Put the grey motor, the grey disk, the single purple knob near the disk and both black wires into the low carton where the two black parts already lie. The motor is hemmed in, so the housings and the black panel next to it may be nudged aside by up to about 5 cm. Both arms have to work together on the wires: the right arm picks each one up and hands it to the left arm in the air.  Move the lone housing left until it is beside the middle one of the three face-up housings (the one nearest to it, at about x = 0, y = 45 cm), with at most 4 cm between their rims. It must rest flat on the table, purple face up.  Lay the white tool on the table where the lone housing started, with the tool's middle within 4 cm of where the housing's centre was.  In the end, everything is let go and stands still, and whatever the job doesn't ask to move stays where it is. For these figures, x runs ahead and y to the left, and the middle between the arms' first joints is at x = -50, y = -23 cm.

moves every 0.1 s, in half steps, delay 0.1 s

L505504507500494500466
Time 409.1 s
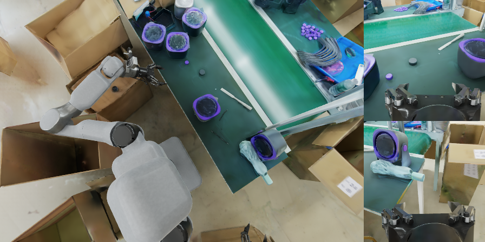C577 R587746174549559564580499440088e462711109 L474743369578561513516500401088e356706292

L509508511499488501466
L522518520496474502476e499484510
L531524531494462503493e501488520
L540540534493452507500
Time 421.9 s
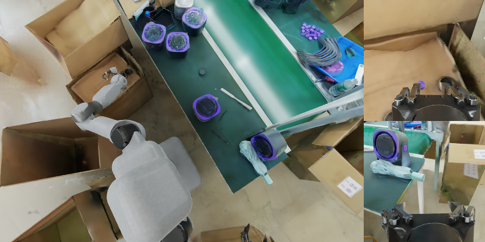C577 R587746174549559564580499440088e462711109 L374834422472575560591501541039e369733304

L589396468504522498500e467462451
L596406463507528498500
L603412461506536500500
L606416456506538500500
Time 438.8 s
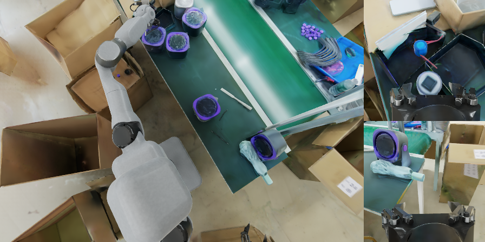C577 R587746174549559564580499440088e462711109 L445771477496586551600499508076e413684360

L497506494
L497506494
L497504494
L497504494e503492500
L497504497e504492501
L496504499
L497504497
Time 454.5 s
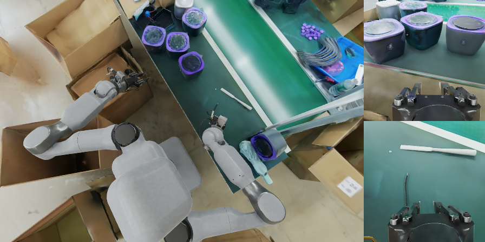C577 R552778317527581552590498456027e578690205 L443764380556561556571501429036e354691266

R459500536500484500500
R469500525500488500500
R482498519501492499500
R493498510
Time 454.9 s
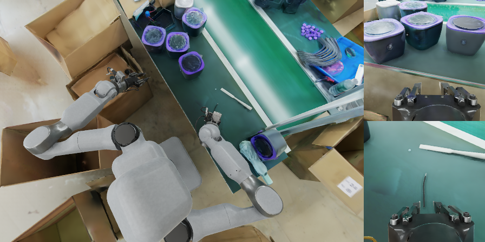C577 R544778322522581554594498465027e577690210 L443764380556561556571501429036e354691266

R496500504
hold
hold
R503508508
R506518514
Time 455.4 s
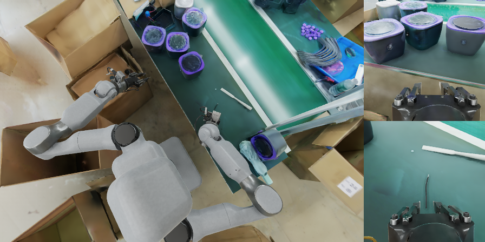C577 R544778323521581555594498466027e577691211 L443764380556561556571501429036e354691266

R506526514
R506526514
R505520510
R505514507
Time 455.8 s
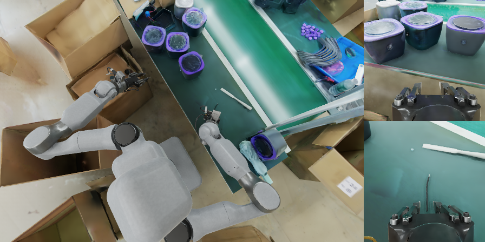C577 R545783326521581555594498467027e576693213 L443764380556561556571501429036e354691266

R503508506
R500510503
R500510500
R500510497e500492503
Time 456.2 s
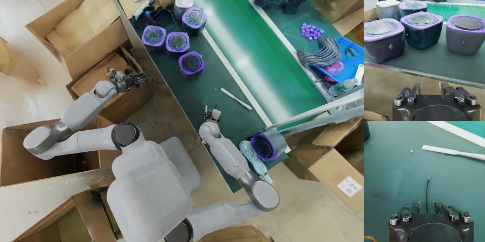C577 R545783327522580555594498466027e576694214 L443764380556561556571501429036e354691266

R498510496e500492503
R498510493
R498510493
R498510493
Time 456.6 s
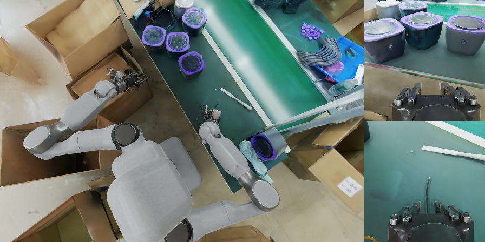C577 R545783327522580556594498466027e576693214 L443764380556561556571501429036e354691266

R498510493
R498510493
R498508493497498500474
R498506493497498500474
R497506494499500501483
hold
